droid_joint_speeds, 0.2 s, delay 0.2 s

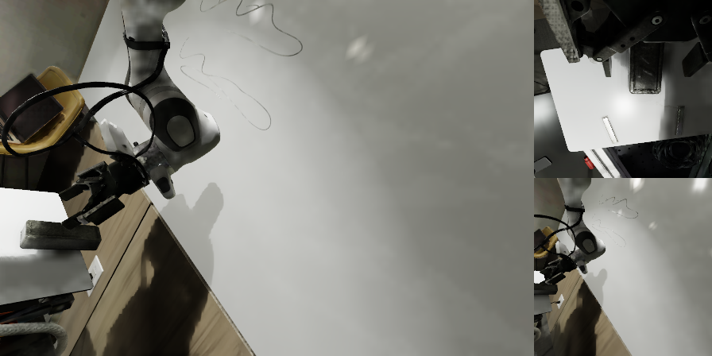R joints -2 18 3 -128 4 110 8, 367 25 121, -60 9 -79, -17 -99 2, 88. Camera 149 -445 511, 84 49 -24, 53 -66 53

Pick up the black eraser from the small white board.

[0.00, 0.03, 0.00, 0.02, 0.00, 0.00, 0.00, 0.00]
